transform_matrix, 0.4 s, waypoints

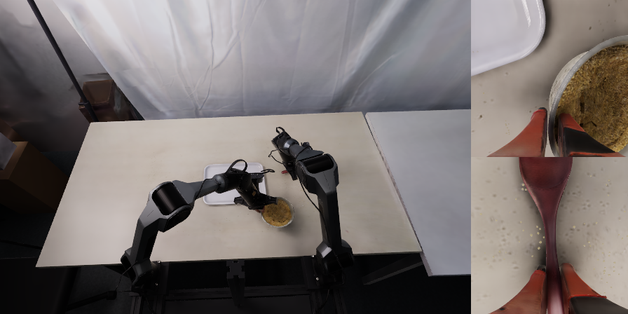R 405 -266 13, 0 -37 -93, -100 -5 1, 11. L 214 -104 51, -11 -38 -92, -22 -89 39, 5. Camera -170 -14 966, 57 0 -82, -3 -100 -2
right matrix: 0.050 -0.999 0.005 0.405 -0.928 -0.048 -0.369 -0.266 0.369 0.014 -0.929 0.013; gripper: 0.011
left matrix: 0.969 -0.223 -0.108 0.214 -0.247 -0.892 -0.379 -0.104 -0.012 0.394 -0.919 0.051; gripper: 0.005

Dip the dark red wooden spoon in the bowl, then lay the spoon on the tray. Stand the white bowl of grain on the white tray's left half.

right matrix: 0.050 -0.999 0.005 0.409 -0.931 -0.048 -0.361 -0.263 0.361 0.014 -0.933 0.050; gripper: 0.000
left matrix: 0.967 -0.225 -0.122 0.212 -0.254 -0.900 -0.354 -0.103 -0.030 0.373 -0.927 0.089; gripper: 0.000
